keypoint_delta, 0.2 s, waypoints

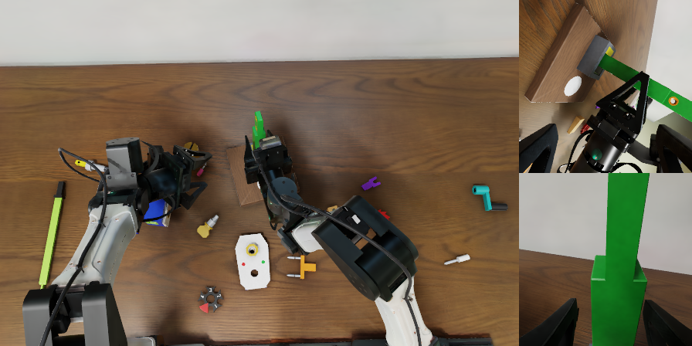R 0 803 410, -27 2 96, 96 -1 28, 48. L -115 783 322, 69 54 48, 20 -79 58, 70. Camera 932, 0 93 38, 100 0 0

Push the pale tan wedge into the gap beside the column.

R500494500496496499504496501 L500500500499504497501497502
